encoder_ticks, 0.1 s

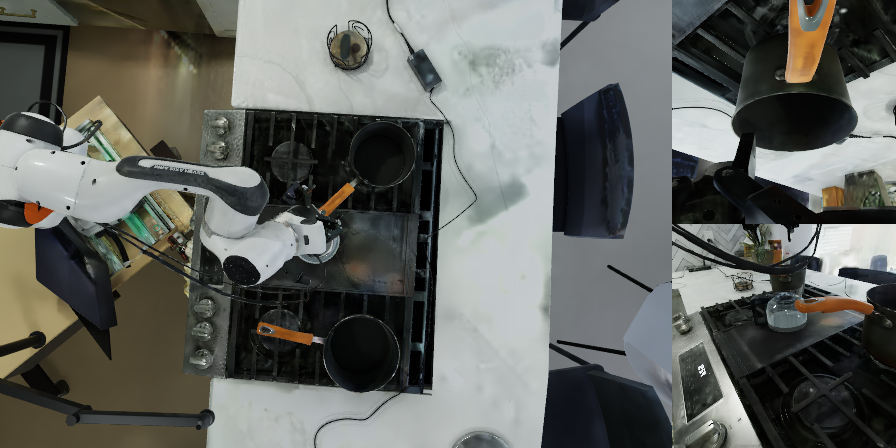R joints -57 5 4 -101 40 122 -77, 492 -471 279, 61 6 -79, -10 99 0, 84. Camera 447 -565 1469, 2 3 -100, 78 -62 0
1397,2109,2088,896,2503,3437,1168,84

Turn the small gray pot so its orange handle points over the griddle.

1397,2122,2085,906,2472,3430,1188,85
